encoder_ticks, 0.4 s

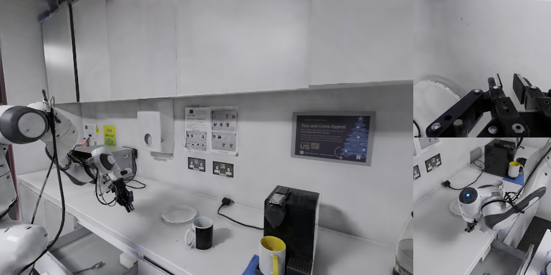R joints 26 -7 -4 -140 -35 131 39, 472 109 69, 22 -38 -90, -8 91 -41, 23. Camera -84 -778 559, 80 59 -12, 59 -81 0
2347,1968,2006,457,1650,3543,2493,23

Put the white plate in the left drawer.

2358,2152,1941,614,1399,3540,2378,23
